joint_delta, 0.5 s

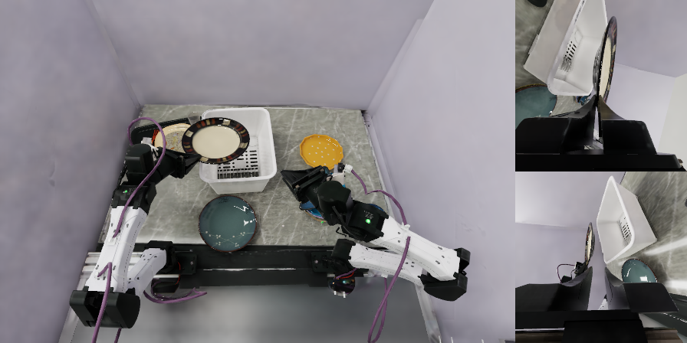R joints 61 41 47 -26 35 88, 194 -96 308, 88 40 -27, -14 -32 -94, 26. L joints -3 49 49 -26 24 -79, 276 191 285, 79 -46 -40, 35 -19 92, 6. Camera -174 17 959, 51 -3 -86, -1 -100 3

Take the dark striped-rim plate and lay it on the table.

R489510517438482362500 L722459475436654585494
